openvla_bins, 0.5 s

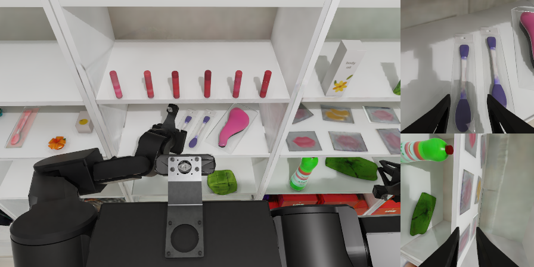R 525 95 787, -21 -44 87, -7 -88 -47, 21. L -73 4 881, 28 -15 95, 93 28 -23, 47. Camera 715, 1 -65 -76

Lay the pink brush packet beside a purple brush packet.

128 128 128 128 128 128 55 128 128 128 128 128 128 121
